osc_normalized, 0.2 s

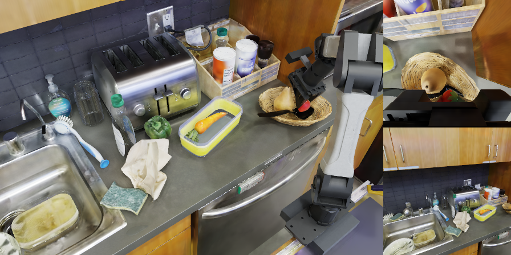R 308 -274 61, 39 0 -92, -8 -100 -4, 38. Camera -169 530 799, 58 -41 -71, -58 -82 0

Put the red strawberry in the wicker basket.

[0.000, -0.001, 0.002, 0.003, 0.004, 0.002, 1.00]
